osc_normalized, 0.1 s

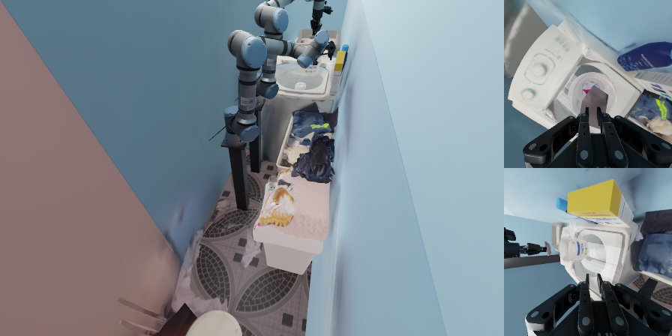R 410 255 1141, -11 77 -63, 13 -62 -77, 20. L 381 654 1165, 0 2 -100, 54 -84 -2, 19. Camera 440 -1329 1738, -20 66 -73, 97 26 -4

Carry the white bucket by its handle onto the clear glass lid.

[0.000, 0.000, 0.000, 0.000, 0.000, 0.000, 0.52, 0.001, 0.009, -0.061, 0.000, 0.000, 0.000, 0.99]
